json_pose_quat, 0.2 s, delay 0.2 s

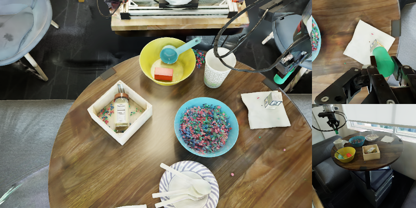R 566 233 178, 0 0 -100, -55 84 0, 29. Camera 938 -98 728, -45 0 -89, 0 100 0
{"arm": {"position": [0.566, 0.233, 0.178], "rotation": [0.001, -0.285, 0.958, 0.002], "gripper": 0.029}}

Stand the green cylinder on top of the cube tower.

{"arm": {"position": [0.580, 0.255, 0.135], "rotation": [0.000, -0.286, 0.958, 0.001], "gripper": 0.000}}
